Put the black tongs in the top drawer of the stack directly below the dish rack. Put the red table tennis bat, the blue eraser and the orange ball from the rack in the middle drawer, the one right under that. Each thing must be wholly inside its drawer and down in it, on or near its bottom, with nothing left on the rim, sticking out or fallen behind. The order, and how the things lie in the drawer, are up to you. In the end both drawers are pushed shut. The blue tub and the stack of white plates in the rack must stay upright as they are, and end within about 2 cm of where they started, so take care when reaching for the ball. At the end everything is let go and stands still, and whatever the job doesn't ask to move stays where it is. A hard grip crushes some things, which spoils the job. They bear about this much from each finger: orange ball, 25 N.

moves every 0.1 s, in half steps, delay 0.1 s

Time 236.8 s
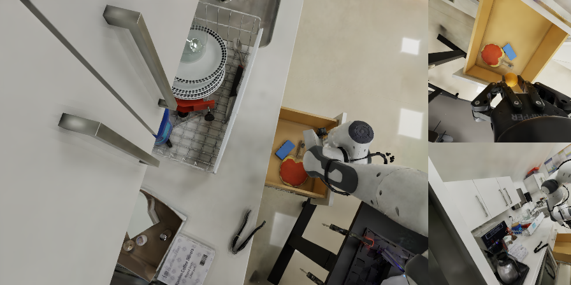C578 R612758302505600504483497599038e607603229

R537588503496504499500
R537588503
R534588503497502501500
R531590504497502501500
R527592503497502501500
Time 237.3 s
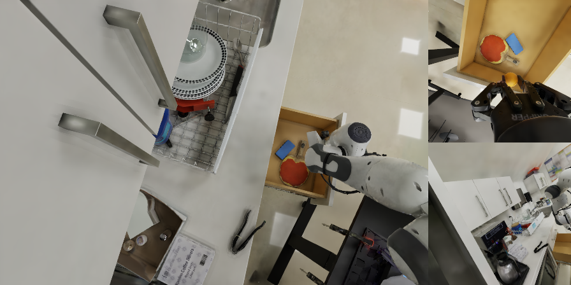C578 R622773302508600500488500599038e609616237

R524594504497502501500
R517598504
R511602502499502502500
R505604503
R499606504
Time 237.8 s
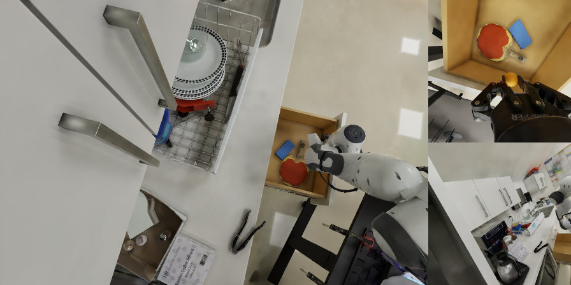C578 R629790302510599497490504599038e611631242

R494606506
R491606506
R487602506
R486594507
R483582508504504505500
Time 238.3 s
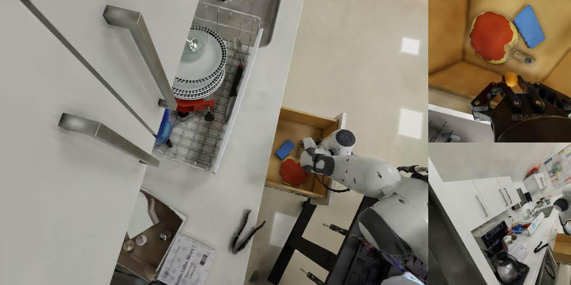C578 R631808302510599496489505599038e614647244

R483568508504504505500
R483556508504504505500
R484540506
R482532505
R483526503
